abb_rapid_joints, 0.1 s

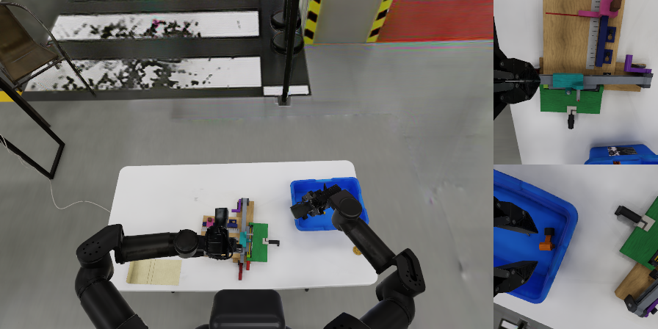R joints -53 -52 57 -90 25 4 71, 529 -259 129, 23 12 -96, 86 44 26, 45. L joints -81 48 -99 -125 152 7 62, 340 34 150, 13 -25 -96, 1 -97 25, 0. Camera 55 -30 1339, 49 2 -87, 1 -100 -2
T_ROB_R: MoveAbsJ [-53.4,-52.0,57.3,-90.0,24.6,4.2,71.0], vmax, fine, tool0;
T_ROB_R: g_MoveTo 44.5;
T_ROB_L: MoveAbsJ [-81.4,47.6,-99.2,-124.6,151.7,6.8,62.3], vmax, fine, tool0;
T_ROB_L: g_MoveTo 0.0;

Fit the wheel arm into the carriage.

T_ROB_R: MoveAbsJ [-53.3,-51.8,57.5,-89.6,24.7,4.0,70.9], vmax, fine, tool0;
T_ROB_R: g_MoveTo 45.3;
